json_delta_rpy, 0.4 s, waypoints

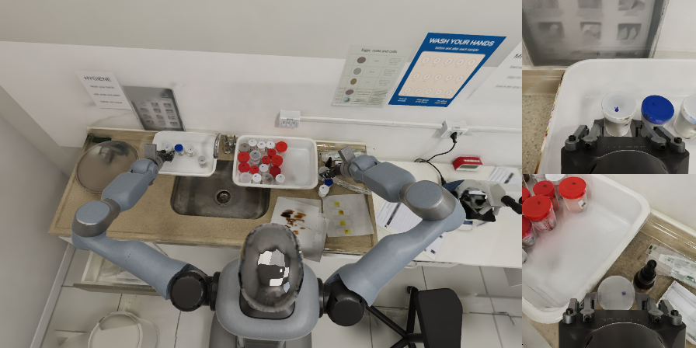R 578 -248 60, 40 29 -87, 58 -81 -1, 52. L 666 494 20, 74 -2 -67, -3 -100 1, 35. Camera -110 22 1268, 48 2 -88, 6 -100 1

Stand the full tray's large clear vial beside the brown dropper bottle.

{"right": {"position": {"x": 1.2, "y": 0.3, "z": -3.8}, "rotation": {"roll": 0.1, "pitch": -0.4, "yaw": 0.1}, "grip": 0.65}, "left": {"position": {"x": -1.5, "y": 0.5, "z": -6.5}, "rotation": {"roll": 0.2, "pitch": -0.1, "yaw": -0.5}, "grip": 0.48}}
